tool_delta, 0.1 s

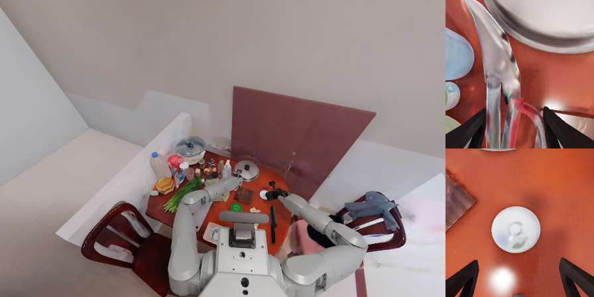R 389 1274 694, -19 82 54, 95 1 33, 80. L 114 1325 837, 3 91 42, 96 9 -27, 56. Camera 1383, 0 72 69, 100 1 0

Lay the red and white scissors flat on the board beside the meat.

R500500500500500500502 L512506466501501500460
